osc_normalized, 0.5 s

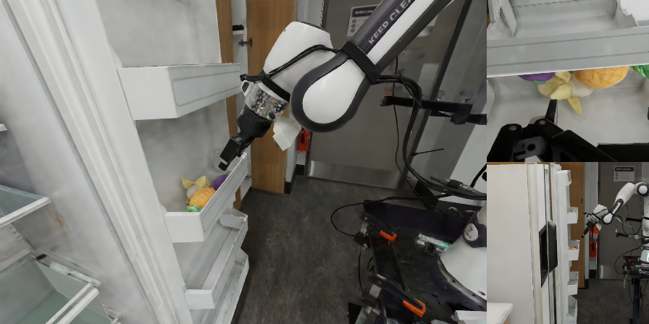R 600 29 173, 53 2 -85, 1 100 3, 88. Camera 374 457 413, 36 -82 -45, -92 -38 -4

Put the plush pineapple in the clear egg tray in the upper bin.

[0.082, 0.038, -0.059, 0.007, -0.026, -0.006, -1.00]
